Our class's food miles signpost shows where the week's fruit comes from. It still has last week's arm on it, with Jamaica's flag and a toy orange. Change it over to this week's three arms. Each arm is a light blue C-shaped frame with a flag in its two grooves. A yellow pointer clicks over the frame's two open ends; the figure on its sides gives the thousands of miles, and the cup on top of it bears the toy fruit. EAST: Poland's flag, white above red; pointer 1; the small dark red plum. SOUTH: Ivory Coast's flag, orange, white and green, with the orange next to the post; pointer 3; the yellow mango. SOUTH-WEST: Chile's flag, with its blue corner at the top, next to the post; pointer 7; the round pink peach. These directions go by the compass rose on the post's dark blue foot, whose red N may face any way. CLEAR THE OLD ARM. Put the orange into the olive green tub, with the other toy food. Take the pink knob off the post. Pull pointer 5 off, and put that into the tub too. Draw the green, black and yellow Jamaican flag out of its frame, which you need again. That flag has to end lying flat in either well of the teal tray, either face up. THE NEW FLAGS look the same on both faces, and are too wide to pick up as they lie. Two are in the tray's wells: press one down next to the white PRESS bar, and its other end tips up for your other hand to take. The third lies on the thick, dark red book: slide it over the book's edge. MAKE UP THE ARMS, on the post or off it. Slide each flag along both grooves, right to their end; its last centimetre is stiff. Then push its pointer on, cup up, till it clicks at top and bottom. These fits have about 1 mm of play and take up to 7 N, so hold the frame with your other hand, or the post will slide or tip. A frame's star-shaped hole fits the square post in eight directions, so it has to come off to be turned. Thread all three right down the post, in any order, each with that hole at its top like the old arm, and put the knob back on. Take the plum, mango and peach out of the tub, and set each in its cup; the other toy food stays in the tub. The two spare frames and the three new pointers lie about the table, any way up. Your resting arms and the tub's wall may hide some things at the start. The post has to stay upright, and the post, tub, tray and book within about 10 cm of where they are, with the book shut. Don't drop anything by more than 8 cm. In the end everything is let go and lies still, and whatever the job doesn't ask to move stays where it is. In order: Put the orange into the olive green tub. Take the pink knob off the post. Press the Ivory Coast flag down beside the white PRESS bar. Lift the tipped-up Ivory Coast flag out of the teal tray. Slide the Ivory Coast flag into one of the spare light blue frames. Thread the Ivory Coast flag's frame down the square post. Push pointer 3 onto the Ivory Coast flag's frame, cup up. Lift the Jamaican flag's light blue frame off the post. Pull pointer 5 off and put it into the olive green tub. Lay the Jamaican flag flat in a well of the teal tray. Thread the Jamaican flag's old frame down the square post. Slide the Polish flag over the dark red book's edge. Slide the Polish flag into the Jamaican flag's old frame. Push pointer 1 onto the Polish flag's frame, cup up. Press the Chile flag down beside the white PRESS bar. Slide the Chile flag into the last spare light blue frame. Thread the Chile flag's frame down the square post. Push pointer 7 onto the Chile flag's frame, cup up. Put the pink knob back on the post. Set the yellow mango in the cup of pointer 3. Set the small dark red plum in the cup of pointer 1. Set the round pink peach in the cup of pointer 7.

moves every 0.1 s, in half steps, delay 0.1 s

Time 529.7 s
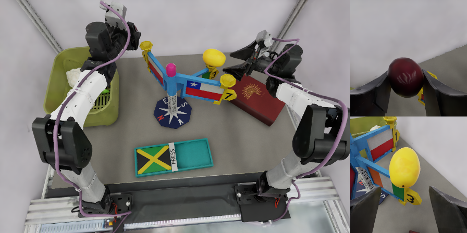C563 R553637380410498543543499590083 L463623402534503594594505466048

L556508500509514493490
L552506498509514493490
L544500499509512493490
L542502499507512492490
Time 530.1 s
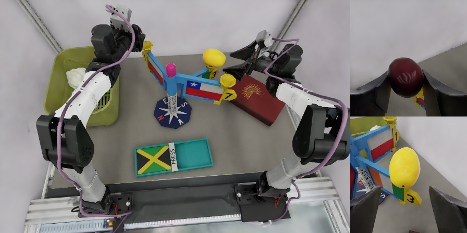C563 R553637380410498543543499590083 L467625402536502593593505464048

L542504499507512492490
L546506497507512492490
L546506497506512494490
L542504497506510494490
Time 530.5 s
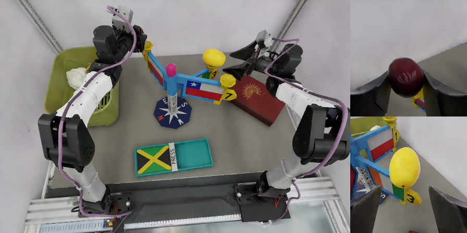C563 R553637380410498543543499590083 L468626402537502593593504462048

L536500499506510494490
L530496498506508494490
L530496498506508494490
L530496498506508494490
L530496498506508494490
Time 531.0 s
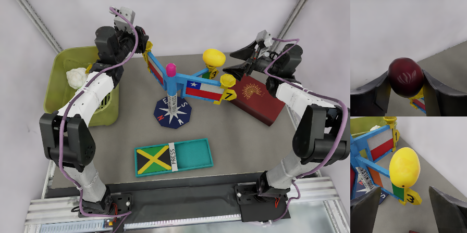C563 R553637380410498543543499590083 L469626402538502592592504462048

L526498498506508494490
L518498499504506496490
L508496501
L500492500
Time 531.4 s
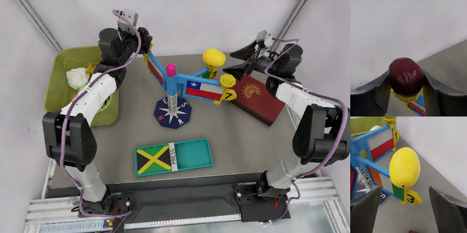C563 R553637380410498543543499590083 L473627402541500591591503459048

L498492500
L498496500
hold
hold
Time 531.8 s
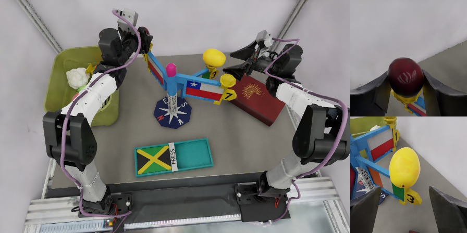C563 R553637380410498543543499590083 L473627402542499591591503458048

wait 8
L500504502
L502508504502498500490
L506516504
L508524507
L508534505
L506540504
L504538506
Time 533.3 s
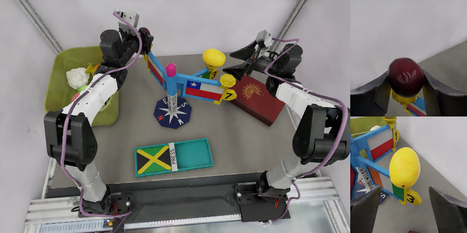C563 R553637380410498543543499590083 L474629402542498591591503458048

L502532506
L502528506
L500528504500498500490
L500530504
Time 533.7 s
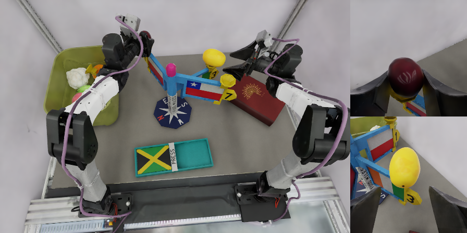C563 R553637380410498543543499590083 L474632402542498591591503458048

L500528504
L500524504
L500520504
L500516504
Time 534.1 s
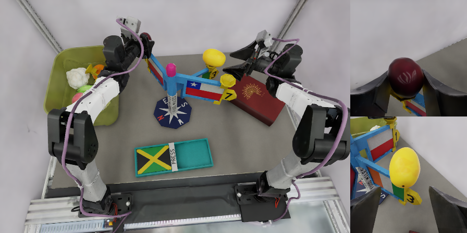C563 R553637380410498543543499590083 L474633402542498591591503458048

L500516502
L500516502
L500512502
L500504502
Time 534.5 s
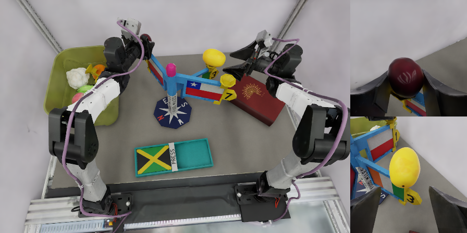C563 R553637380410498543543499590083 L474635402542498591591503458048

hold
hold
hold
hold
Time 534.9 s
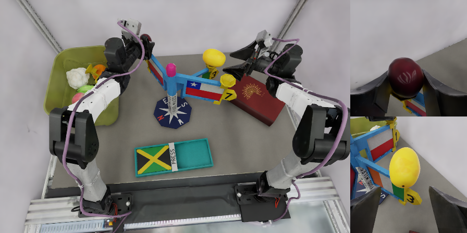C563 R553637380410498543543499590083 L474635403541498591591503459048

L500502500498502502540
L500502500498502502540
L502502500498502502539
L500500500498500500505
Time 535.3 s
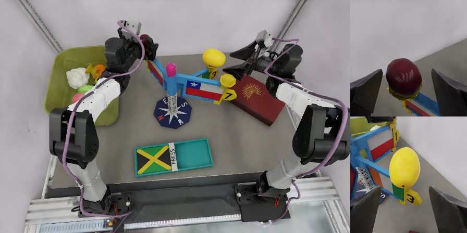C563 R553637380410498543543499590083 L474635403541498591591503459087

hold
hold
hold
L495494488500502500500
L490488475504502498500
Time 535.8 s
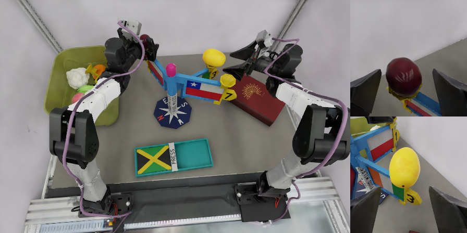C563 R553637380410498543543499590083 L474636403541499591591503459088

L476496452502500500500
L461494429500500500500
L446478422500496500500
L438488423494494502500
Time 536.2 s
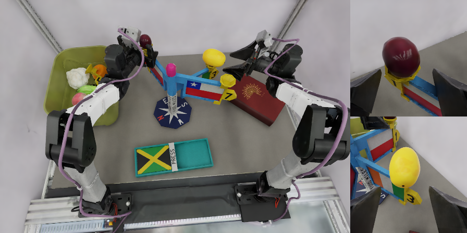C563 R553637380410498543543499590083 L472641396541504591591501459088

L442494445494492502500
L431506455490486501500
L425512456486482503500
L413518455482476503500
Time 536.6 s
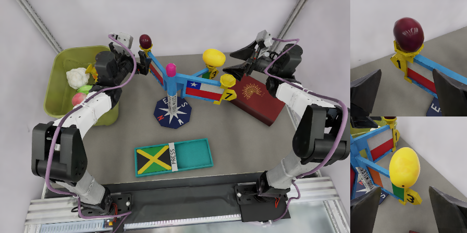C563 R553637380410498543543499590083 L465642388538509592592500462088

L401510460484470503500
L392508468484466503500
L398510474486466503500
L394512476486462503500
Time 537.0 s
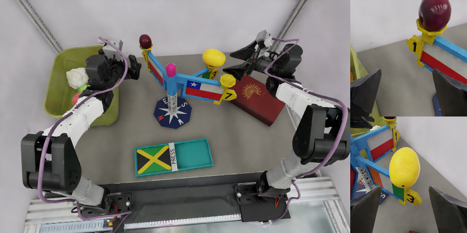C563 R553637380410498543543499590083 L452646384525519595597499475088

L392512476486460503500
L400506474488462503500
L394500474490460501500
L392496472490458501500
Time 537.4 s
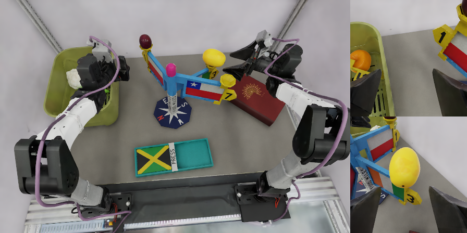C563 R553637380410498543543499590083 L440649382509527596600500491088

L402494473492460501500
L400498468490460501500
L398500464490458503500
L406496467492462503500
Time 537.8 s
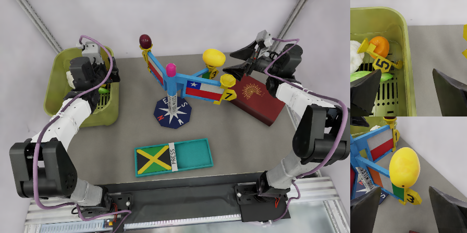C563 R553637380410498543543499590083 L429652380494533594600501505088

L405500463490462503500
L407504457488462505500
L413504457488464505500
L415512453486464505500
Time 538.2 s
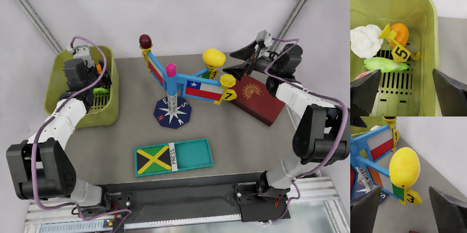C563 R553637380410498543543499590083 L416657375477542588597506523088

L418518450484464505500
L425518452484468505500
L428530446480468504500
L432542443476468504500
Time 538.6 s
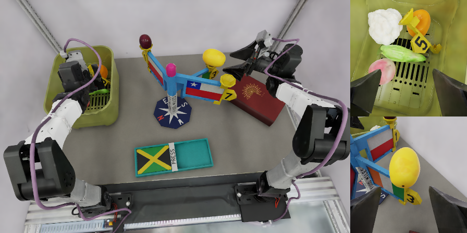C563 R553637380410498543543499590083 L408661371466549581594510533088

L442544447478472502500
L450552450476476502500
L457558455476478500500
L465558457478482500500
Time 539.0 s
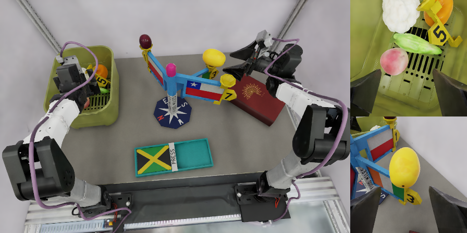C563 R553637380410498543543499590083 L402666365458556572590515540088

L469552460480482500500
L472538466486486501500
L474534470488486501500
L476532472490488499500
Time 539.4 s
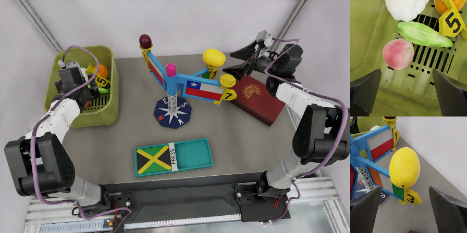C563 R553637380410498543543499590083 L400672362455561565588519542088

L478532472488488499500
L478534472488488499500
L480530474490488499500
L480528474490488499500
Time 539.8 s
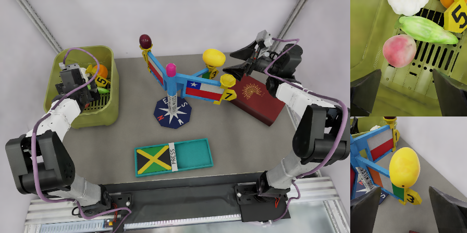C563 R553637380410498543543499590083 L399675361455564563588520543088

L480526474492488499500
L480524474492490499500
L482520477494490502500
L482516479494490502500
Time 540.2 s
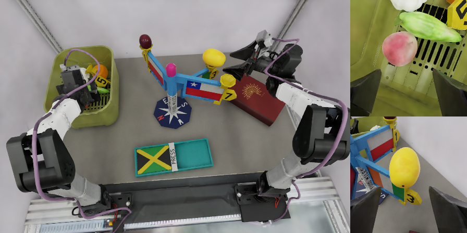C563 R553637380410498543543499590083 L399677360455565561588521543088

L483514481496492502500
L483512483496492500500
L483512483496492500500
L485510485496492500500
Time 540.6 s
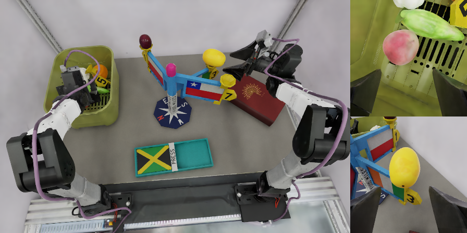C563 R553637380410498543543499590083 L398678359454566559587521544088

L489506489498494500500
L496504494
L500504496
hold
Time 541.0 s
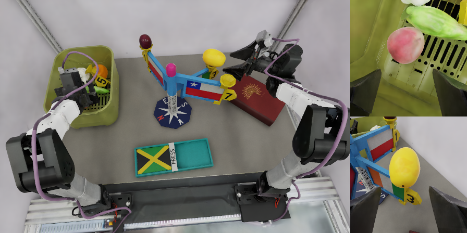C563 R553637380410498543543499590083 L397679358452566557586522546088

hold
hold
hold
L500496502
L500496502
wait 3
L494508506
L489518509
L483528511
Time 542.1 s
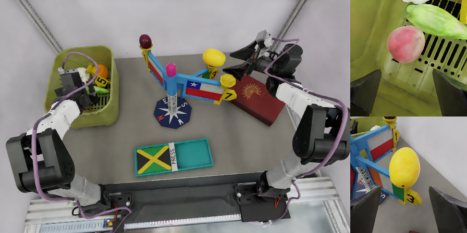C563 R553637380410498543543499590083 L396679358452567557586522547088

L481534517
L480532525
L481530535504504502500
L481528541506506502500
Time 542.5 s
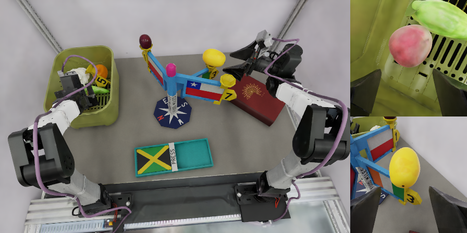C563 R553637380410498543543499590083 L393686358451568554584523549088

L480524547508508503500
L485504545510508503500
L484494549512508503500
L486486553514508503500
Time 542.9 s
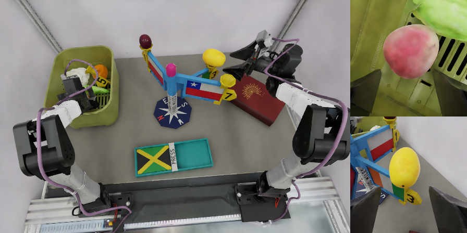C563 R553637380410498543543499590083 L391693359451570551584524548088

L484486555514508503500
L486486547514506503500
L489486543512506503500
L491484545512508503500
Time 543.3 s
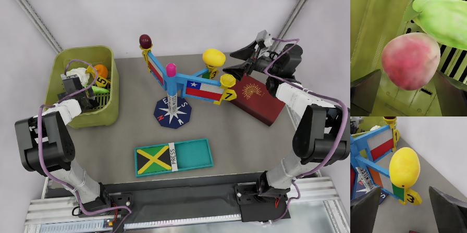C563 R553637380410498543543499590083 L389695361451570552584524548088

L488484547512508503500
L486486547512508503500
L487490543510506501500
L491490537510506501500
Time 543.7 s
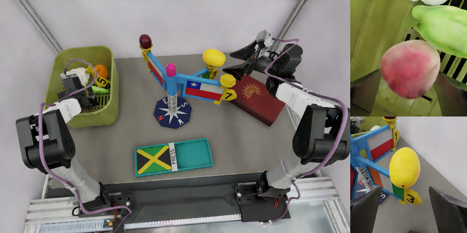C563 R553637380410498543543499590083 L388695364451569553584523548088

L495490534508506501500
L498490528508506501500
L498490526506508500500
L500490526506508500500
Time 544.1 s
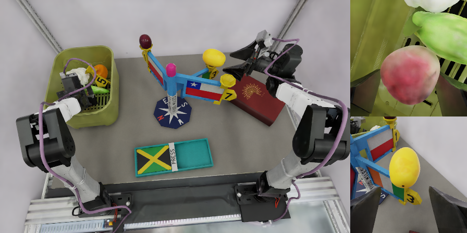C563 R553637380410498543543499590083 L387695365451568554584523548088

L500490526506508500500
L500490522506506502500
L499490516506504502500
L499490510
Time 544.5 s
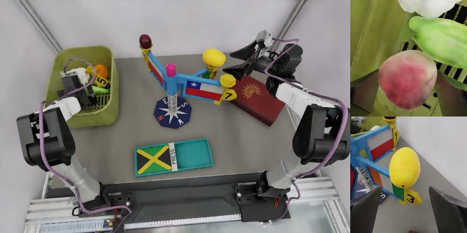C563 R553637380410498543543499590083 L387695367452568556586522547088

L499490508
L500492506
L500494504
L500494502
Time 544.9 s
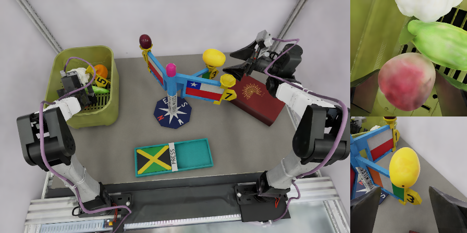C563 R553637380410498543543499590083 L387694368452566557586522546088

hold
L500498500500500500460
L500498500500500500460
L500498500500500500460
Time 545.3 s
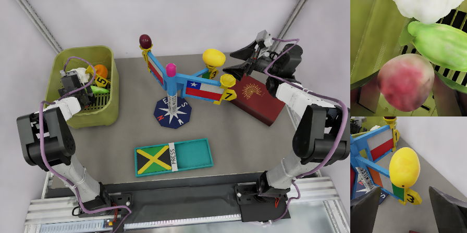C563 R553637380410498543543499590083 L387694368452566557586522546073

L500498500500500500460
L500498500500500500460
L500498500500500500460
L506486494
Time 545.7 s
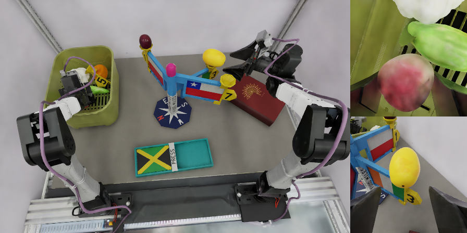C563 R553637380410498543543499590083 L387694368452566557586522546073

L511472489
L515460483
L516448477
L515454481
L513470485
L513488487
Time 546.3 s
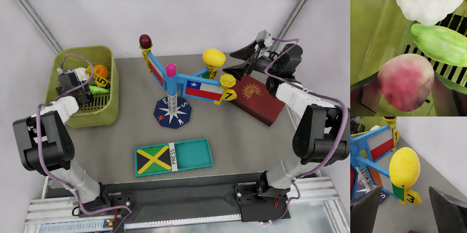C563 R553637380410498543543499590083 L387688367452565559586522547073

L513498487
L513496489
L513496489
L511494491
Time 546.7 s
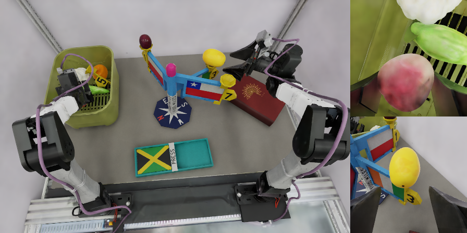C563 R553637380410498543543499590083 L388689366452566558586522546073

L505492492
L501494492
L498500494
L498506494
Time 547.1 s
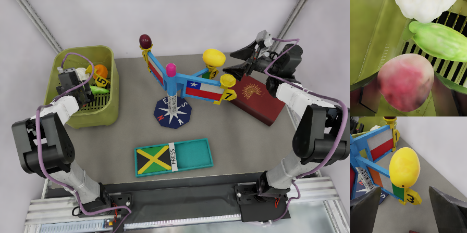C563 R553637380410498543543499590083 L389687366452566558586522546073

L500508496
L500508496
L500508496
L500508496
L500508496
L500508496
L500506498
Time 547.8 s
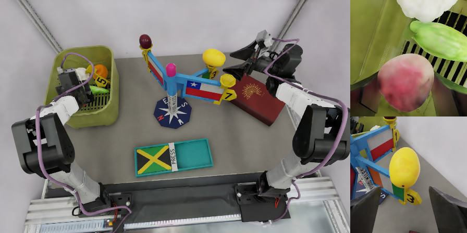C563 R553637380410498543543499590083 L389687366452566557586522547073

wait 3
L505496492496500498490
L507490483494500498490
R502500500 L513468481498500498490
L519444487504502500490
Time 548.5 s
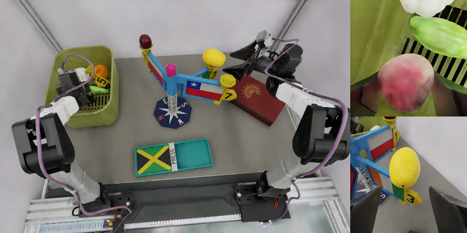C563 R553637380410498543543499590083 L389688364452568556586523546073

R506500500500502498500 L524428502510504503490
R508500499 L529428512512506503490
R512500497 L530438522512508503490
R516498495502504498500 L530442528514510503490
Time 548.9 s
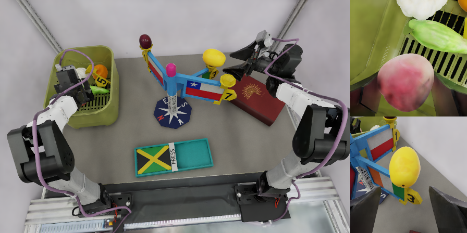C563 R553638380410498543543500590083 L393679364453565560587522545073

R518496495504506498500 L527434536518510503490
R521494494504506498500 L529422542522512504490
R521494490506506498500 L532408551526512504490
R521490490506504498500 L536398557528514504490
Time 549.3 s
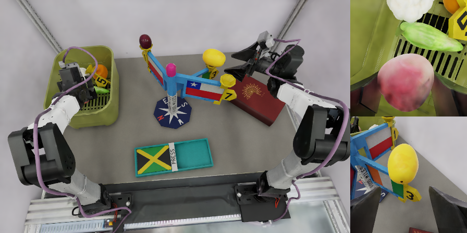C563 R555638380411498545545500589083 L397675366455563564588521542073

R523490488508506499500 L544390561532518504490
R523486488510506499500 L547384562534520505490
R517488487508504499500 L538404549528516504490
R517484487510504497500 L540396551530518504490
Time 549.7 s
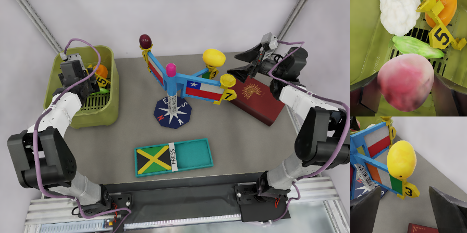C563 R558638379412498547547499588083 L403666371458556572590518539073

R517484487510504497500 L544390553532518504490
R519486485510504497500 L548384556534520505490
R521488484510506497500 L554374556538522505490
R519488481510506497500 L556370554540522503490
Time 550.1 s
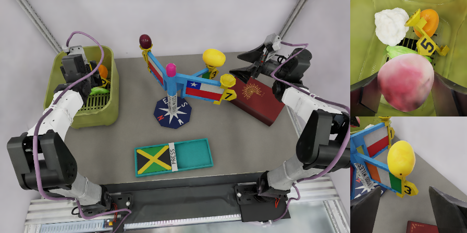C563 R560637377413498549549498587083 L408659375461551577592517536073

R519488481510504497500 L558368551540524503490
R515488485510504497500 L547386544534520503490
R517488485512504497500 L551384540534520503490
R515490481510504497500 L557382538534520503490
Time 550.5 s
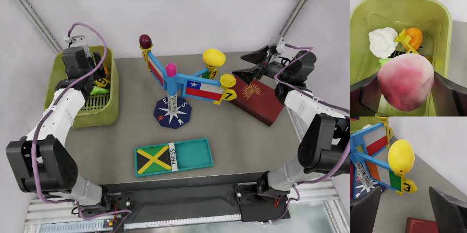C563 R562636375414497551551496586083 L415649379467542585594513530073

R518490479510504497500 L567374539538524503490
R515486483510504497500 L556384534534522503490
R515488483512504497500 L558382530534522503490
R515492481510504497500 L560380529534522501490
